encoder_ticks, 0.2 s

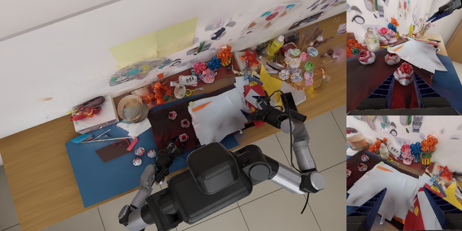R joints 54 -47 -45 -125 -110 46 -145, 246 -426 170, 76 29 -59, 38 -93 3, 103. L joints 0 44 -50 -107 -27 -14 41, 241 -23 34, 42 -88 -20, -89 -45 11, 48. Camera 165 83 1488, 15 -8 -99, -44 -90 0
2657,1514,1541,622,801,2571,398,103,2051,2546,1474,831,1745,1890,2515,48

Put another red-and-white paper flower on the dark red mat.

2657,1514,1541,622,801,2571,398,103,2054,2530,1479,862,1744,1873,2524,48
